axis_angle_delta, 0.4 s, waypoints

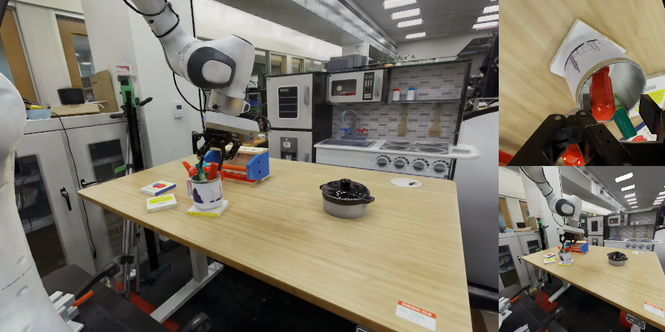R 500 86 142, -8 35 -93, -76 59 29, 53. Camera -20 -415 348, 79 55 -29, 55 -83 -6

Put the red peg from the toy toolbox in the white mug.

position: 1.6 -2.1 3.1; rotation: -0.68 -0.36 0.64 2.3; gripper: 8.8
